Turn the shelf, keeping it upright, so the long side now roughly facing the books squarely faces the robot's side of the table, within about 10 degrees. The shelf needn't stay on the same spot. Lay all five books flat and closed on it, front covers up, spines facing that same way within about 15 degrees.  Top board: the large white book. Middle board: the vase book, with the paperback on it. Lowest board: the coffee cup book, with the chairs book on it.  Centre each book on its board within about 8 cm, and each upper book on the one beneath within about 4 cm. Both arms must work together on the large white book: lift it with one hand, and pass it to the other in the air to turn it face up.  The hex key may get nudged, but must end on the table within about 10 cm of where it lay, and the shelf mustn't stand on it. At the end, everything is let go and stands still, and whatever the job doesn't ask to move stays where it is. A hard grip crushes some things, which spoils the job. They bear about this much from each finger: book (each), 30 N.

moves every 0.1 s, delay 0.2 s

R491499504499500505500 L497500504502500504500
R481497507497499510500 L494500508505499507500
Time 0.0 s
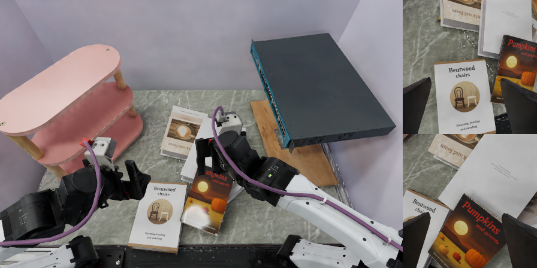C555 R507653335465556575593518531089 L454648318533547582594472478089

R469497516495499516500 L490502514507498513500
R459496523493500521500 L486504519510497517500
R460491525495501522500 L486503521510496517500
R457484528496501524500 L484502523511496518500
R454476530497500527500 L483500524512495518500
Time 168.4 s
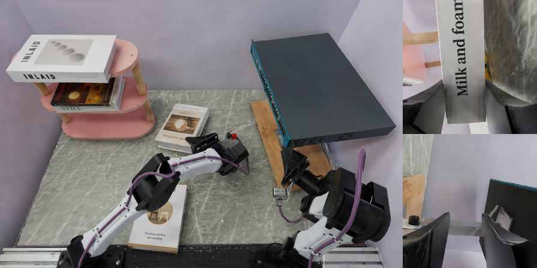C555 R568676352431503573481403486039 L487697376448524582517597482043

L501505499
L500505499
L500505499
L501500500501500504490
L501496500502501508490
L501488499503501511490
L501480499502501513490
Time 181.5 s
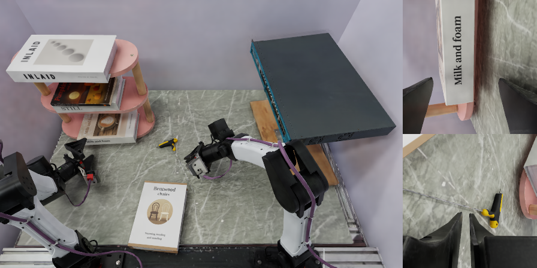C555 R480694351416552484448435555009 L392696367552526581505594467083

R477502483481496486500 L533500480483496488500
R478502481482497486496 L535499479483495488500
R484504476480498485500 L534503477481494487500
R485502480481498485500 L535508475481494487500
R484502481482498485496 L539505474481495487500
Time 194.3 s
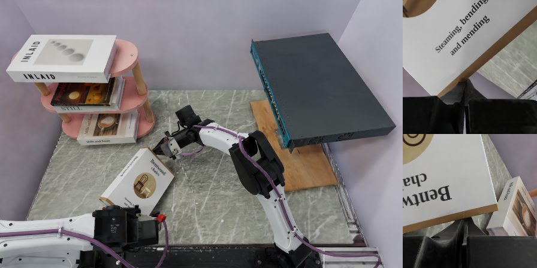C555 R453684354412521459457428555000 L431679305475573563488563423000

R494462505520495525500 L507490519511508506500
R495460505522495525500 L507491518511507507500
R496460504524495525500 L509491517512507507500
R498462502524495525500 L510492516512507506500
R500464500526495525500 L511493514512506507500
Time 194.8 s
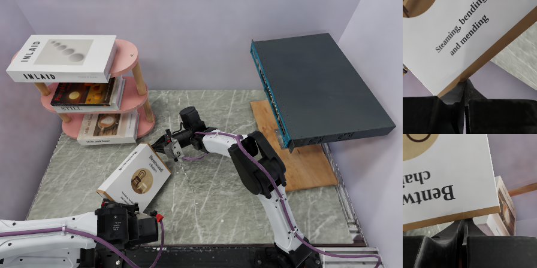C555 R452682357408514464469417547000 L428676310469565570473565428000

R501466498527495525500 L511494513513506506500
R503470495529495524500 L513495511513505507500
R504475492529496524500 L514495509514505507500
R507483489529496523500 L518497506514505506500
R509489487529496522500 L521498504515505506500
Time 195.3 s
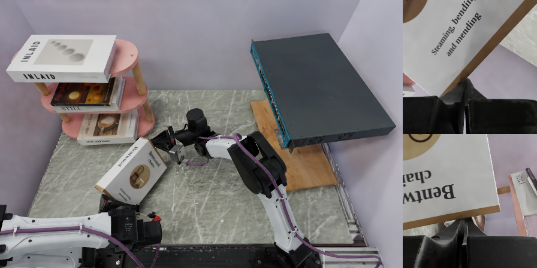C555 R452677359406505467484407533000 L426676312461554574459562433000

R510500486527496520500 L524503502515505504500
R510506486524496517500 L525505502515505502500
R508506486520496514500 L523503503513506499500
R507506487517496511500 L521501504512506496500
R506505489514495509500 L520500505511507494500
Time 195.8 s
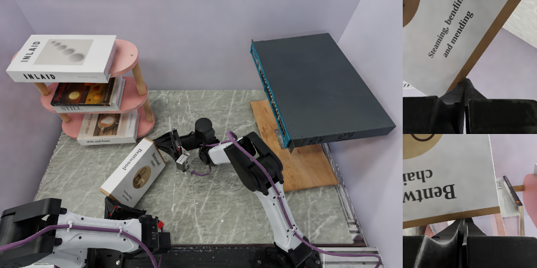C555 R455677357405497469499401513000 L429680311453542578448558437000

R505506489512495508500 L519500505510507495500
R505509490511495507500 L519501505509508495500
R505508490511495506500 L519501505508508495500
R505508490510495505500 L516502503507507495500
R505509491509495504500 L515502502506506495500
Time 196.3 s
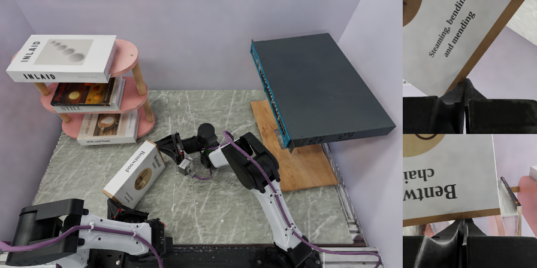C555 R456680357405495469502400510000 L430681311453538580445558440000

R504508491509495504500 L514502501506506495500
R504508492509495504500 L513502501505505494500
R504507491509495505500 L513501501505505493500
R504507491509495505500 L513501501505504493500
R504506492509495505500 L513501501505504493500
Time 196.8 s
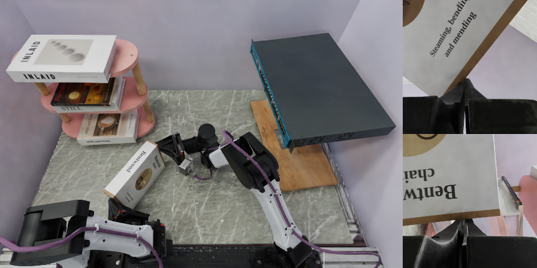C555 R456680358405496469501401510000 L430681311454536581443558442000

R504505492508495504500 L512501501504504493500
R503506492508495504500 L512501501504504494500
R503505492508496504500 L510501502503503495500
R503505493507496504500 L509500502503502495500
R502505493506496503500 L508500503503502496500
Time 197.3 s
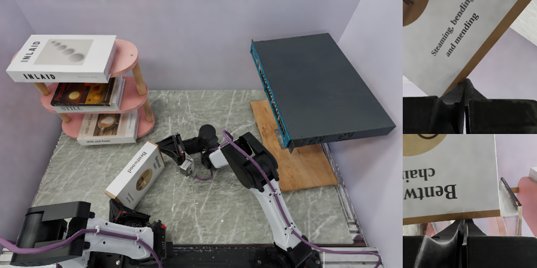C555 R457680357405495468503400508000 L431682310456536583444561444000

R502505493506496503500 L508500503502502497500
R502505493506496503500 L507499503502502497500
R502505493506496503500 L507499503502502497500
R502505493506496502500 L507500503502502497500
R502505493506496502500 L507499503502502497500
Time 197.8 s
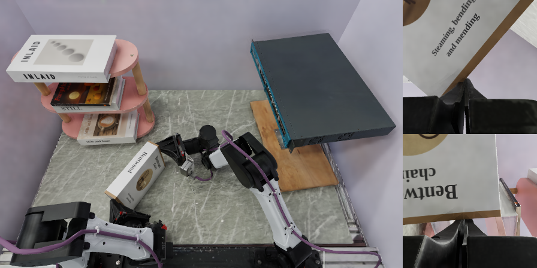C555 R457680357405495468503400507000 L431682310456536583444561444000

R502505493505496502500 L507499503502502497500
R502505493505496502500 L507499503502502497500
R502505493505496502500 L507499503502502497500
R502505493505496502500 L507499503502502497500
R502505494505496502500 L507500502502502497500
R501504494505496502500 L506500502502502497500
R501503496505496502500 L504500501502502497500
R501502498505496502500 L501500500502501497500
R501501499505496502500 L499500498502501497500
R502500501505497502500 L497500497502501497500
R504500503505497503500 L495500494
R505500505505498503500 L493500492500499498500
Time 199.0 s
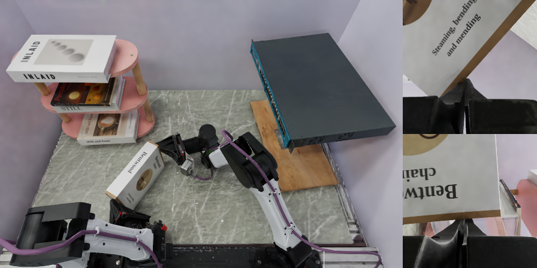C555 R457680357406495466502400507000 L432682310458535584444563446000

R508500509505498503500 L491499489
R510500514506500504500 L488499486499497499500
R511500517506501504500 L486499486498496501500
R511500520506504504500 L484499486496495503500
R514498526505508504514 L482499487493491503500
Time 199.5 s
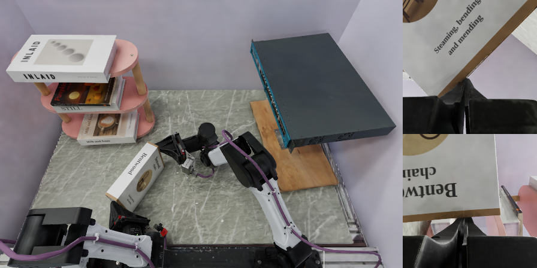C555 R457681356409496459501400507000 L433682308464533587444567451000

R516496531504512504505 L481500486489489504500
R525492542503517504511 L481500482484484501500
R533487551503523504500 L482500477479480498500
R542481559503527505528 L485498474474478494500
R537476556506526506521 L485498477477481497500
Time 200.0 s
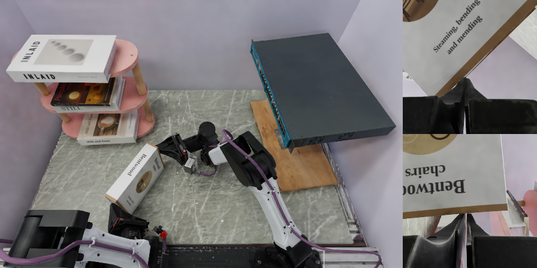C555 R458684356410498457497401512011 L432683307464538585449568448000

R539465561510528508515 L484497475475481498500
R533463554511526508509 L486497474475482497500
R532466550511525508508 L491496472474481492500
R525469544512522508506 L496495473475481486500
R522472542512521508500 L497495473476482484500
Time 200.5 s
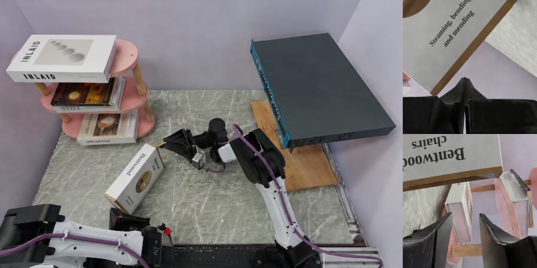C555 R467683362406499466495402517036 L433682303460555573465564432000

R520475540512520507500 L500494474477482484500
R519475538512519507500 L502493475478483483500
R518475538512519507500 L506491478478483483514
R518473539513519508500 L508489480479483482507
R516475536512518507500 L510486484479483481518
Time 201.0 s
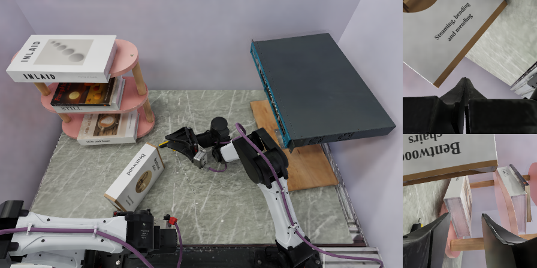C555 R468682364405499469496402517039 L438679300466574558493560420000

R511480528510515506500 L512484488479483481509
R504487517507510505500 L513482496480483481527
R499493509504507503500 L515480503481483481518
R498498505501504502500 L514481511482483482530
R498502503 L513483516482484483518
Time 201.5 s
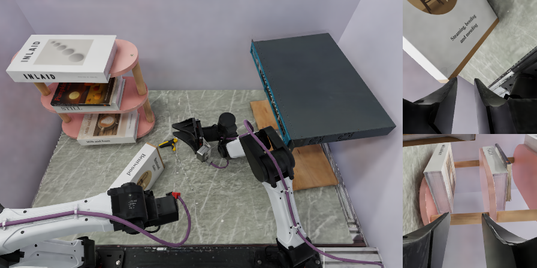C555 R474675373402496482503400506039 L444671305477587544529549418035

R498503500 L510491510483489487513
R498504499 L508493512484489487519
R498505498497499499500 L507494515485489485518
R498506498497499499500 L507494514486490485513
R498505498497499499500 L504495516487489484515
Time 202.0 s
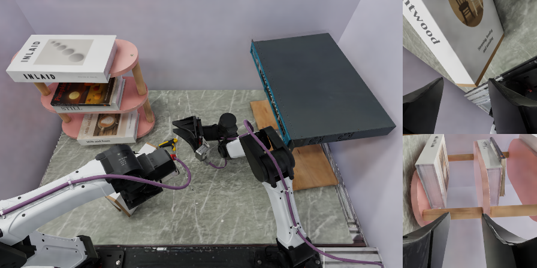C555 R474674374401495486505400504039 L445665317480592535552540424070

R498505498 L505497512488491483514
R498505498 L506497511488491482510
R498505498 L508498506490494484500
R499505499 L511499503489494482500
R500504499 L513500501489495481500
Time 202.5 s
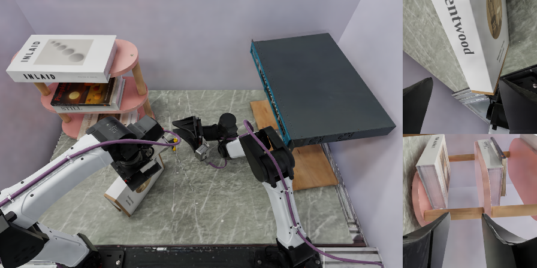C555 R474675374401495485505400506039 L441663326482594528567533434084

R500504500 L513499502489494480500
R500504500 L512499502490494481500
R500504500 L516499498491497482500
R500504500 L517501496490496480500
R500503500 L516503496488493478500
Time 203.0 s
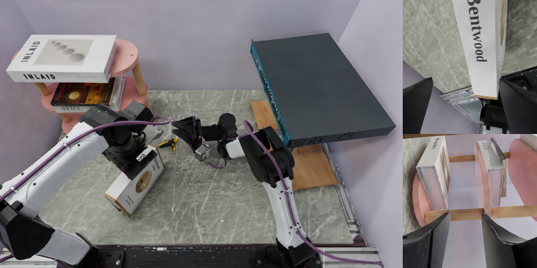C555 R473675374401495485505400506039 L439663331488597522578523441084

L516502496488493479500
L516501496490494481500
L518500494491496483500
L518498493493498484500
L518497493494498485500
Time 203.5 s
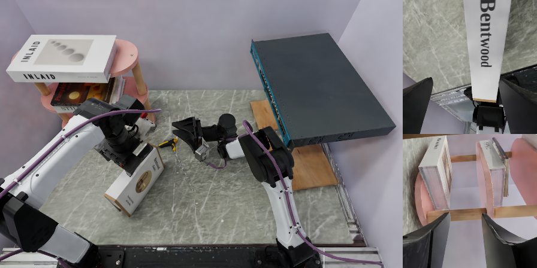C555 R473676374401495485504400507039 L438665332493599515584514447084

L518497493494499486500
L518496493495499487500
L518496493495499487500
L517496493495499487500
L516497492495500488500
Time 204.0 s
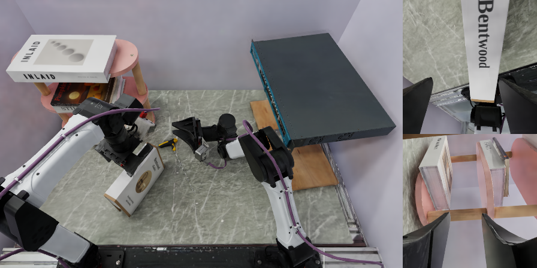C555 R473676374401495485504400507039 L438665332495599514584511448084

L514498492495500490500
L513500491495501492500
L510500493496501493500
L508500494497501495500
L505500496498501497500
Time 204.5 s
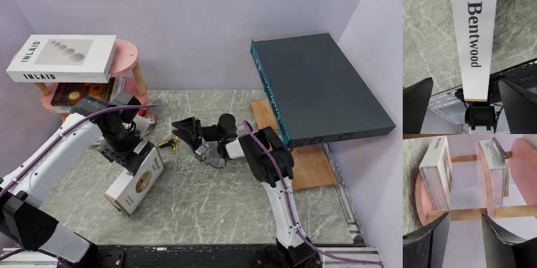C555 R473676374401495485504400507039 L441664331503599511586503448084

L502500498
hold
hold
hold
hold
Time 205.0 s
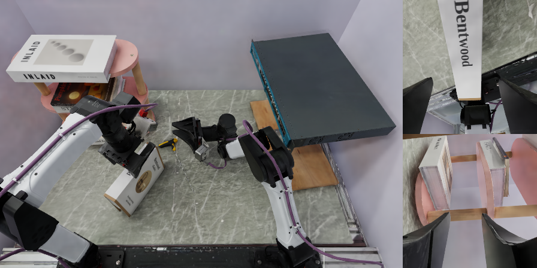C555 R473676374401495485504400507039 L443664330506599509585499448084

L500504503501500500500
L502507505502499499500
L503516506502498498500
L503523506502497498500
L502524504502497498500
L502521503502497498500
L502517503502497498500
L501515501502498498500
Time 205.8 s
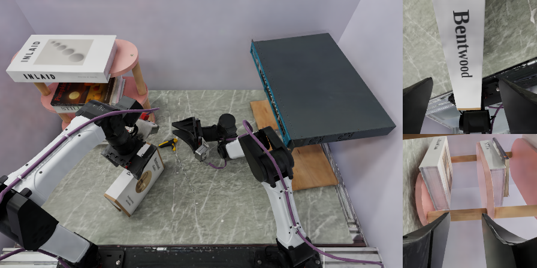C555 R473676374401495485504400507039 L443670331506599509586499449084

L500514500502498498500
L500512499502498498500
L499510498501498498500
L498508496
L497508495500498499500
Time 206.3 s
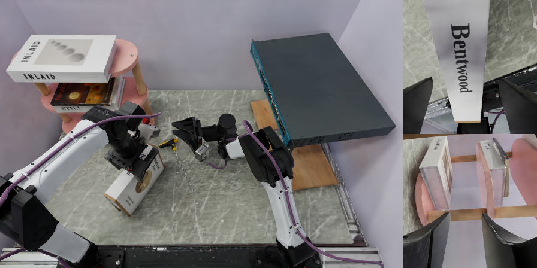C555 R473676374401495485504400507039 L443675331507599508587498450084

L497506495
L498503497501499499493
L499502498502499499493
L499502497501499499486
L499502497501499499486
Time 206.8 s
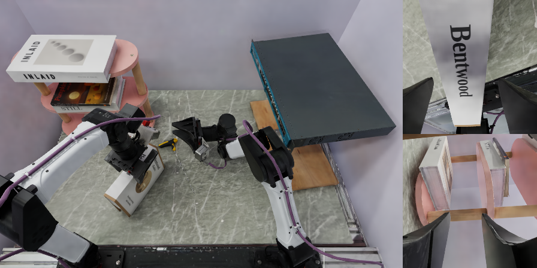C555 R473676374401495485504400507039 L443676331507600507587498451078

L499502497501499499486
L499501498501499499486
L500500499501499499486
L500500501501499499486
L500501500501500500486
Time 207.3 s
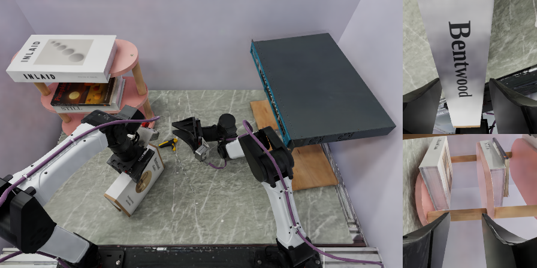C555 R473676374401495485504400507039 L443677330507599508587497451054

L500501500500500500486
L500500500500500500486
L500500500500500500486
L500500500500500500486
L500500500500500500493
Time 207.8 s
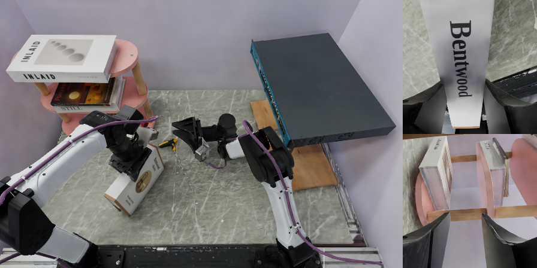C555 R473676374401495485504400507039 L443677330508599508588497452042

L500500500500500500493
L500500500500500500493
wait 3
L499495497498500501490
L499489495
L499479497499497499490
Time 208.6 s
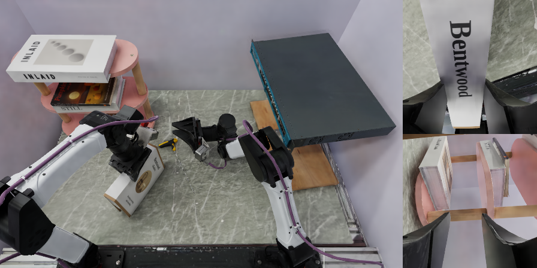C555 R473676374401495485504400507039 L443677330508599509588497452042

L501468500502494496490
L500463504507489492490
L499464505510484488490
L495468502511481487490
L494472502512480486490
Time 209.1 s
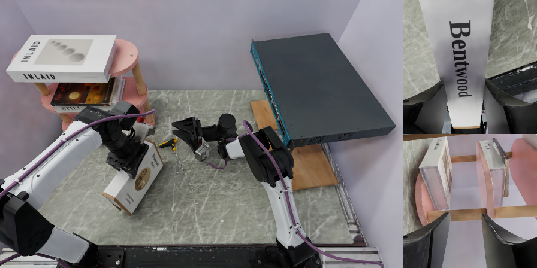C555 R473676374401495485504400507039 L442670330512599512591494459042

L494479503511479485490
L494486503510479485490
L493489505509479484490
L494490508510479484490
L493491510510479484490
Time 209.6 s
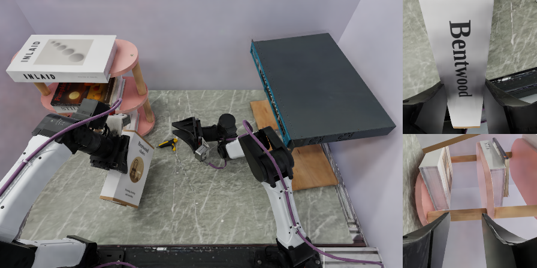C555 R473676374401495485504400507039 L437662329521594528597484481042

L493492511511479484490
L492494512511478484490
L491495513511478484490
L489495515512478484490
L488495516513479484490
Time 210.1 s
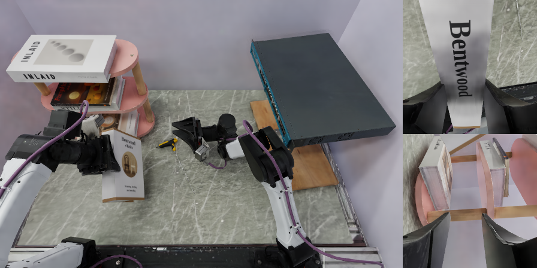C555 R473676374401495485504400507039 L431662328526586544594466510042

L487497517513479485490
L486497518514479485490
L485496519514479485490
L483496519515479485490
L481495520516479486490
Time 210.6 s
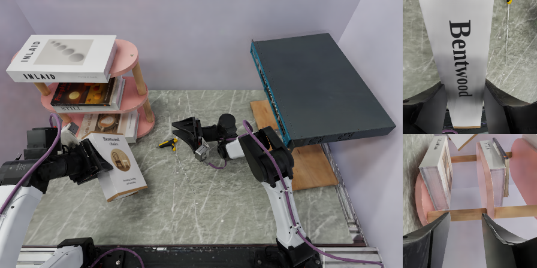C555 R473676374401495485504400507039 L424664330523576560580450533042

L480495520517480487490
L479494520517480487490
L478493520518480487490
L477492519519481488490
L476491518519481488490
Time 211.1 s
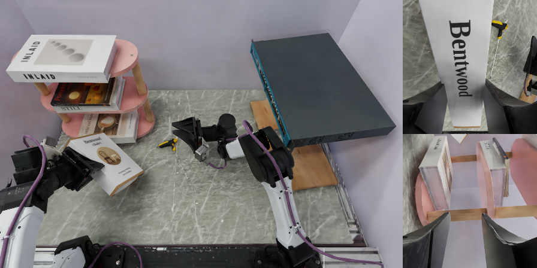C555 R473676374401495485504400507039 L416668332514565574558434547041

L475489518520481489490
L475487518521482489490
L476487517522483489490
L478486515522484489490
L484483514518489493490
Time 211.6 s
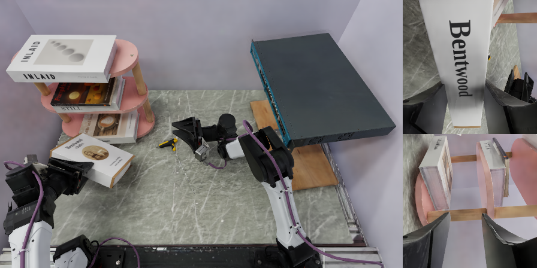C555 R473676374401495485504400507039 L407672334501552586532419549041

L487480514519491494490
L488477514520492494490
L488478513521492492490
L489479512521492490490
L493475513521494491490
